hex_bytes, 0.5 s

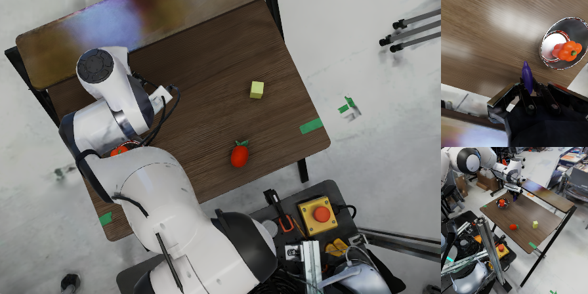R -228 1244 262, -1 100 0, -69 0 -72, 26. Camera 1317, 0 99 13, 100 0 0

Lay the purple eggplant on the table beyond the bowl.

6E99429288088128CCFFE
